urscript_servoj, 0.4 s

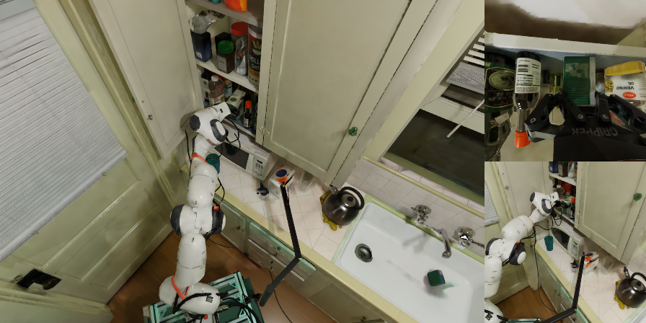R joints -31 34 7 -57 -48 146 49, 785 -452 436, 57 -69 -43, 77 64 0, 61. Camera -208 -160 1372, 55 -19 -81, -33 -95 0
servoj([-0.5424, 0.5902, 0.1228, -0.9998, -0.8338, 2.5423, 0.8610])
rq_move(80)

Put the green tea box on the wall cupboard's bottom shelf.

servoj([-0.5450, 0.6060, 0.1287, -0.9747, -0.8270, 2.5306, 0.8488])
rq_move(196)
